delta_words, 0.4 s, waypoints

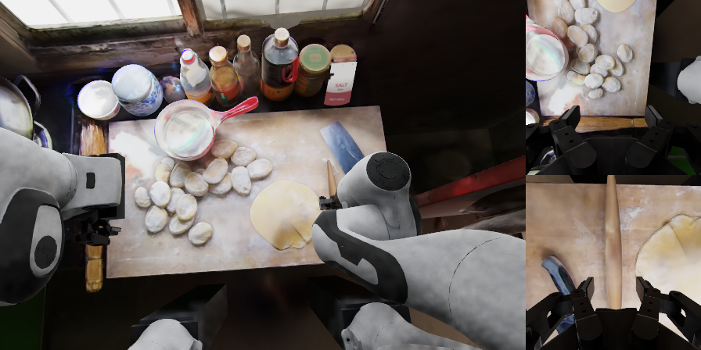R 199 831 105, 0 100 -5, -100 -1 -10, 56. L -273 588 75, 3 100 -1, 10 -1 -100, 85. Camera 908, 0 98 22, 100 0 0

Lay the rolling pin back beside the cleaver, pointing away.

R right 1 up 68 near 5 tipaway 2 ccw 2 open 29 L right 0
